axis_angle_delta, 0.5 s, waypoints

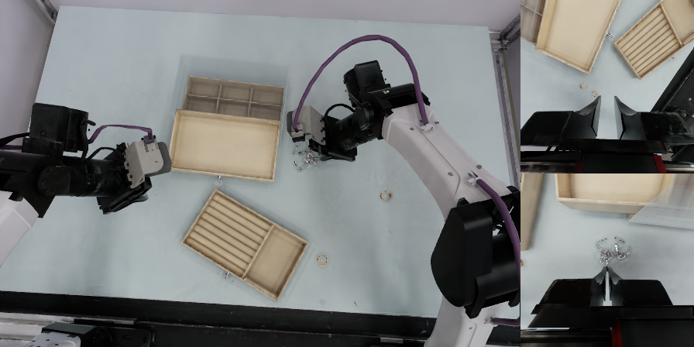R 402 -115 39, -6 54 -84, 100 5 -3, 4. L 287 229 126, 22 -50 -84, -91 -41 1, 26. Camera 147 1 753, 28 2 -96, 6 -100 0

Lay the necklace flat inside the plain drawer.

right position: 0.0 -0.2 0.0; rotation: -0.78 -0.61 -0.16 0.5; gripper: 0.1
left position: 0.0 0.0 0.0; rotation: 0.09 0.61 -0.79 0.1; gripper: 2.6
